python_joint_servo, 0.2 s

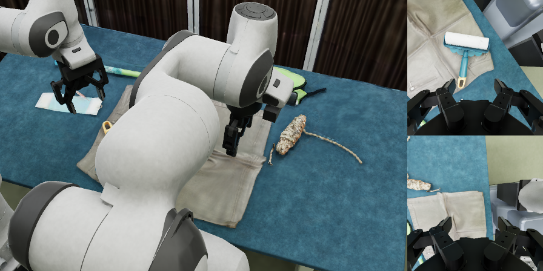R joints -1 -40 1 -155 1 112 45, 319 -250 303, -5 1 -100, -100 2 5, 85. L joints -13 -19 7 -156 -10 131 76, 356 180 195, -12 -16 -98, -86 51 2, 73. Camera -307 -431 1131, 57 24 -78, 39 -92 0
right.servo_j([-0.013, -0.699, 0.010, -2.700, 0.013, 1.955, 0.791])
right.gripper.move(0.085)
left.servo_j([-0.230, -0.331, 0.121, -2.716, -0.177, 2.279, 1.324])
left.gripper.move(0.073)

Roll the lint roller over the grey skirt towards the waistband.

left.servo_j([-0.292, -0.166, 0.141, -2.669, -0.274, 2.361, 1.494])
left.gripper.move(0.068)
